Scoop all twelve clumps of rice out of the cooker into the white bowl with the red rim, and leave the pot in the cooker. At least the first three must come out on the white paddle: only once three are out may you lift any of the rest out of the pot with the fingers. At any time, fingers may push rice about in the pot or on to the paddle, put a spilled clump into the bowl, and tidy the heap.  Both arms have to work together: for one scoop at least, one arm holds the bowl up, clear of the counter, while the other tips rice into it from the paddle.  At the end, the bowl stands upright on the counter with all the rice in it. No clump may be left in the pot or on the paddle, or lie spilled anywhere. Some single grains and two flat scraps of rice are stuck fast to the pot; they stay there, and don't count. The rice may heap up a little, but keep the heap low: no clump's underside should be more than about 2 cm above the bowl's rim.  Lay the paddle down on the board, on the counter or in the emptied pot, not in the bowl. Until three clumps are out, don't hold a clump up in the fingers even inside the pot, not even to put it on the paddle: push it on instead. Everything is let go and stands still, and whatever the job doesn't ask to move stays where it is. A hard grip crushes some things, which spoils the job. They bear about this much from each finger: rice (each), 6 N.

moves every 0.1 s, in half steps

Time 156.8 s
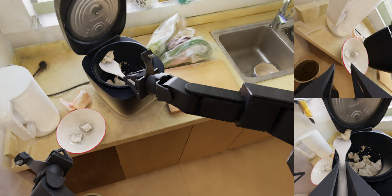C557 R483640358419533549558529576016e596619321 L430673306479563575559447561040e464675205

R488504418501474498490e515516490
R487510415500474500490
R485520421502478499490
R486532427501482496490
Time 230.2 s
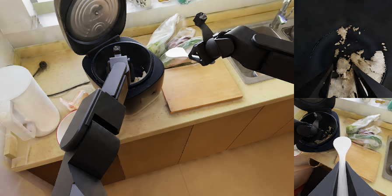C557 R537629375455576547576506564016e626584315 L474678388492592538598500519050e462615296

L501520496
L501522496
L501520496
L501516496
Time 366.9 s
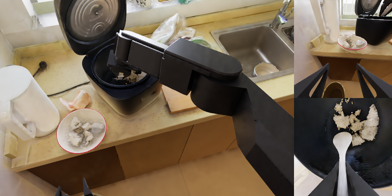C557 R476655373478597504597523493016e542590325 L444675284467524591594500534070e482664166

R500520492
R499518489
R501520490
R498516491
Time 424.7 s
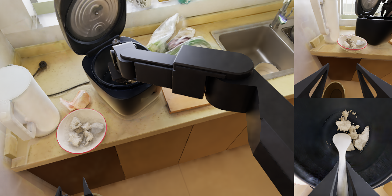C557 R481657371493597522594499534016e548592327 L444675284467524591594500534070e482664166

R492506506488510499490
R497508512487506501490
R497514512485504502490
R499506512491504502490
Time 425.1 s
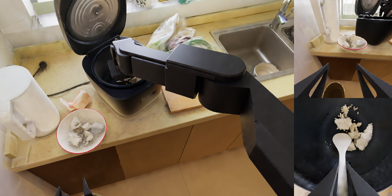C557 R481659374494599514595502532016e544592325 L444675284467524591594500534070e482664166

R498502506
R495502496
R493500494
R493502494
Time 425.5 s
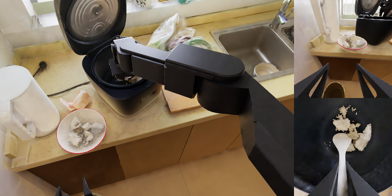C557 R481659374494599514595502531016e544592325 L444675284467524591594500534070e482664166

R493500494
R495500496
hold
hold
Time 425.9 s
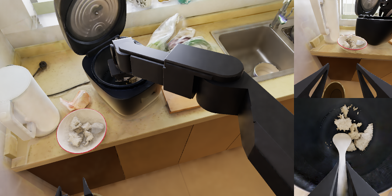C557 R480659374493599513595502531016e543592325 L444675284467524591594500534070e482664166

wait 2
R503504505500498500490
R506508508498494499490
R508508507
R510508509500498500490
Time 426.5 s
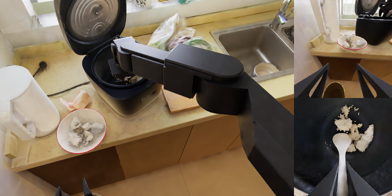C557 R480660374492599512594503534016e543592325 L444675284467524591594500534070e482664166

R508510509500494500490
R513510514
R515508519501500498490
R513506518502500499490
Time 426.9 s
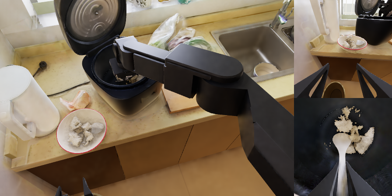C557 R481661376491599511593504537016e543592325 L444675284467524591594500534070e482664166

R506506514504500499490
R503508511508498500490
R504508509508498500490
R505508510508498500490
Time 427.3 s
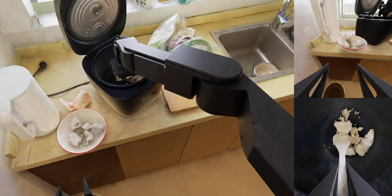C557 R481662377490599513593504537016e543593325 L444675284467524591594500534070e482664166

R509504513510498501490
R500500500500500500490
R500500500500500500490
R499498502
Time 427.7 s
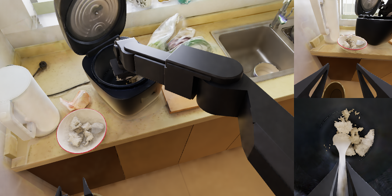C557 R481662377490599514593504537016e544593325 L444675284467524591594500534070e482664166

hold
hold
R501496504504500499490
R503494505505500497490
R504492507507500498490
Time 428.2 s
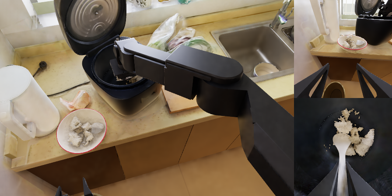C557 R481662377490599514593504536016e544593325 L444675284467524591594500534070e482664166

R506488508508498500490
R507486510508498500490
R511486514508498500490
R515486515511500499490
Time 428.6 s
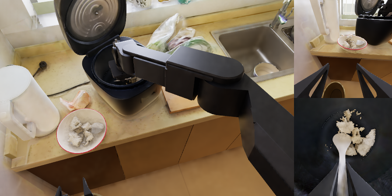C557 R480662376489598517593504537016e544593325 L444675284467524591594500534070e482664166

R517484513513502498490
R513484512516500496490
R513484512516500496490
R513482514516500496490
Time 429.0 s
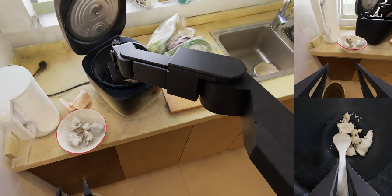C557 R479661375491597524593500537016e546594326 L444675284467524591594500534070e482664166

R513482512511500497490
R513482512511500499490
R515480515511500499490
R516480517511500499490
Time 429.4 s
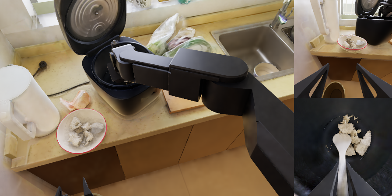C557 R479660375491596528593498537016e547594326 L444675284467524591594500534070e482664166

R516480517512500501490
R514480517512500501490
R514482517512500501490
R511484518512500501490
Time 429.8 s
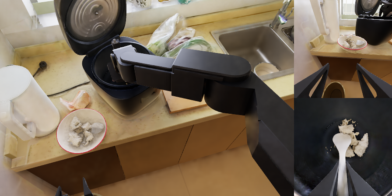C557 R480659376490594533593497537016e548594327 L444675284467524591594500534070e482664166

R513486514510500501490
R514488517508502502490
R513486518508502502490
R514488517506502500490
